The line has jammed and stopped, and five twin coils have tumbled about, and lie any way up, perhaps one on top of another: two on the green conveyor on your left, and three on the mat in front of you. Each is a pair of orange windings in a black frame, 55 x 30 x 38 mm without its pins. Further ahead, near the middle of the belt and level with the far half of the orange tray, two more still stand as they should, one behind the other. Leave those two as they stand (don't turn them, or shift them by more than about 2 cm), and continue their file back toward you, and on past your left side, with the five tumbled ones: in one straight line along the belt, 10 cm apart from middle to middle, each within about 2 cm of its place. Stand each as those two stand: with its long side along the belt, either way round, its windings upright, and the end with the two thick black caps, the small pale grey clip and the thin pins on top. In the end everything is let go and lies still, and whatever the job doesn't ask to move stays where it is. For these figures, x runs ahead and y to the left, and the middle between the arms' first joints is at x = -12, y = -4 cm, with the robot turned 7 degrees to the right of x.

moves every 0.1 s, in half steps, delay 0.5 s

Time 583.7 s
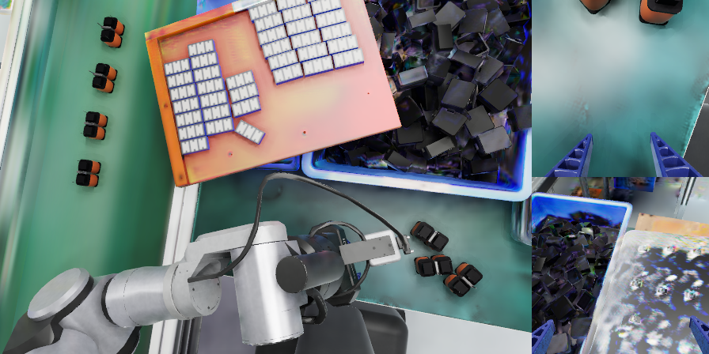C579 R592592274490556582599502511104e604595175 L514664229544590499523487403047e422611215

hold
hold
hold
L505512502498500510500
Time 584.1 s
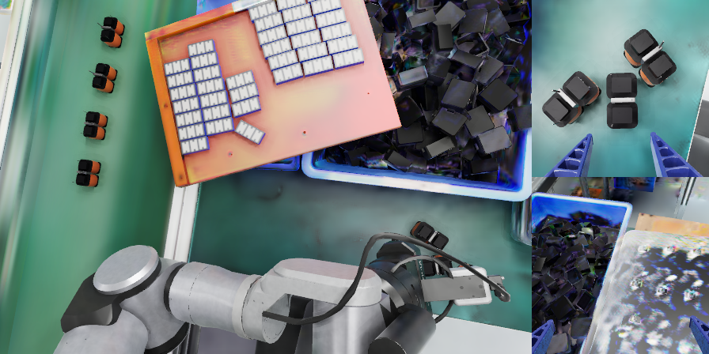C579 R592592274490556582599502511104e604595175 L535658226549587507514500401047e440610222

L510522502497500517500
L514524502499500521500
L512526501497500521500e557474526
L511526499498500514500e539474526
L507528506502500508500
L504528500
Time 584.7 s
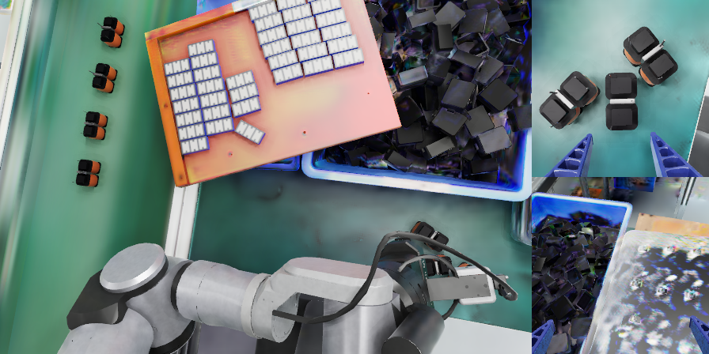C579 R592592274490556582599502511104e604595175 L536660226545589506514500401047e443610223

L504526500
L504522500e502490510
L503520496e502486514
L502510504500500500472
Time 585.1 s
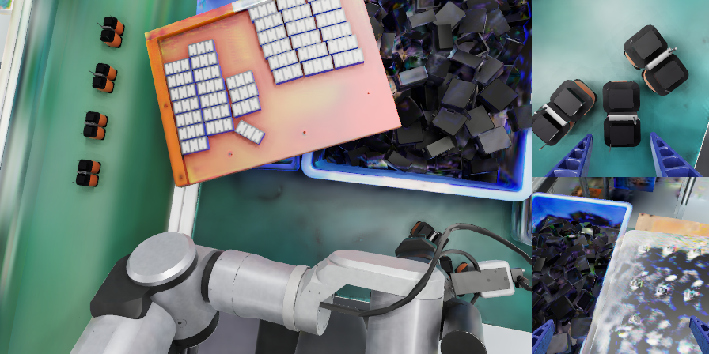C579 R592592274490556582599502511104e604595175 L538664226535594505514500401047e452606226

L498504501500500500472
L500500500500500500484
L502498499500500500490
L502498499500500500490
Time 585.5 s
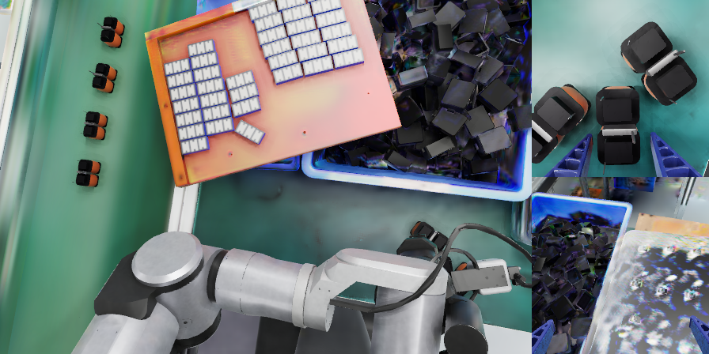C579 R592592274490556582599502511104e604595175 L539670226534594505514500401047e453605227

L502500499500500500490
L500488500
L500476500
L503468501
